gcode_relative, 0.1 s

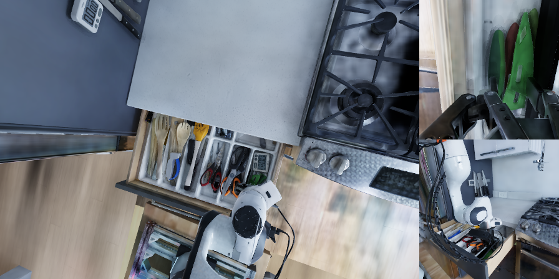R 399 -141 -112, 1 -12 -99, -8 99 -12, 39. Camera 580 -33 663, -7 18 -98, 31 -93 -19

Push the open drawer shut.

G91 G1 X0.0 Y0.0 Z0.0 A0.0 B0.0 C0.0 S38.4
